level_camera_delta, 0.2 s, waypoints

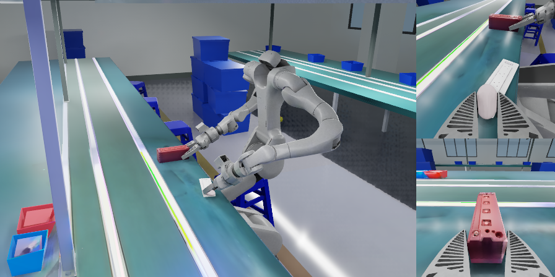R -151 806 1948, -84 45 -31, -35 0 94, 84. L 6 808 1520, -48 67 57, 77 0 64, 42. Camera 832, 0 34 94, 100 0 0

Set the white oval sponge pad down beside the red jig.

R500500500500500500494 L500499500500500499494
